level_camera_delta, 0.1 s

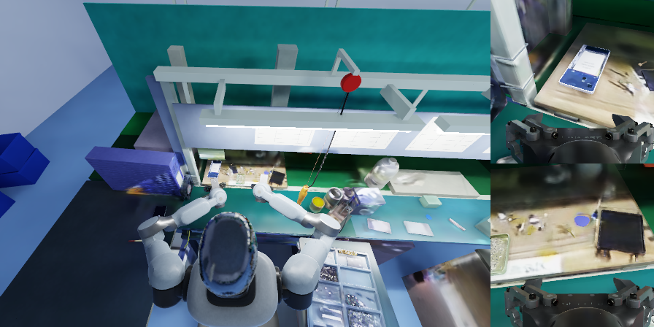R 125 1105 754, 10 78 62, 99 1 -17, 102. L -206 1112 778, -21 65 73, 96 0 28, 103. Camera 1193, 1 75 66, 100 -1 0

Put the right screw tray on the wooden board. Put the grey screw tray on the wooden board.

R534499482498503499501 L490500468499493499501
